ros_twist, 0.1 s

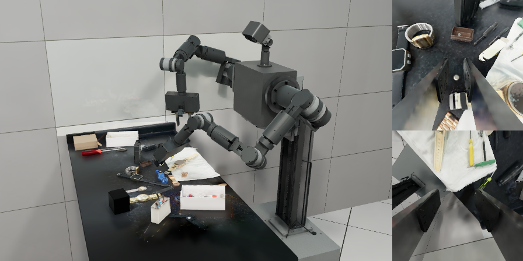R 357 -132 153, -9 -14 -99, 82 -58 0, 50. L 529 34 42, 36 -54 -76, -83 -56 0, 19. Camera 946 1680 811, -32 -88 -34, -94 34 0

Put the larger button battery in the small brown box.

right_twist: {linear: {x: 0.000, y: 0.000, z: 0.000}, angular: {x: 0.00, y: 0.00, z: 0.00}}
right_gripper: {position: 0.050}
left_twist: {linear: {x: -0.009, y: 0.006, z: -0.028}, angular: {x: 0.00, y: 0.03, z: 0.00}}
left_gripper: {position: 0.019}
